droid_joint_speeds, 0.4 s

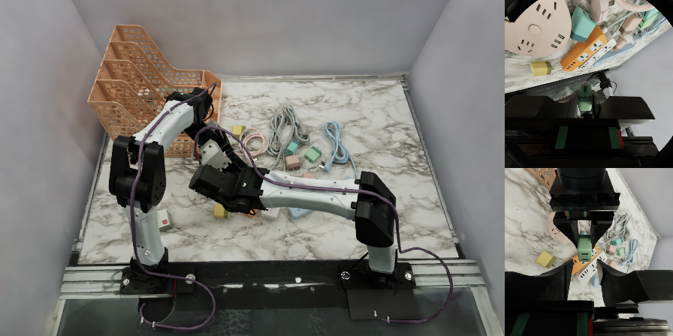R joints 73 111 94 -43 46 15, 242 77 162, 79 11 -61, 46 -75 47, 50. L joints -17 112 91 -70 40 -40, 288 92 139, -21 -60 -77, 46 -76 46, 27. Camera -180 46 948, 50 -1 -87, -2 -100 0

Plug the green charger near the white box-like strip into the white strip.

[-0.03, 0.04, 0.04, 0.03, -0.02, -0.04, 0.42, 0.00, 0.00, 0.00, 0.00, 0.00, 0.00, 1.00]
